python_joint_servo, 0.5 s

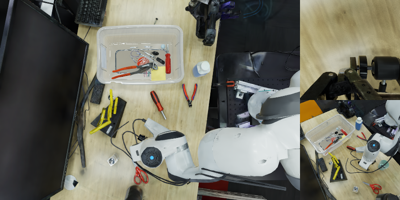R joints 17 31 0 -122 2 154 -45, 545 162 38, 1 0 -100, -85 53 -1, 50. Camera 544 3 1029, 0 -5 -100, -100 2 -1
arm.servo_j([0.294, 0.544, -0.005, -2.127, 0.039, 2.694, -0.790])
arm.gripper.move(0.050)

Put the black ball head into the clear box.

arm.servo_j([0.296, 0.361, -0.010, -2.175, 0.027, 2.547, -0.783])
arm.gripper.move(0.010)
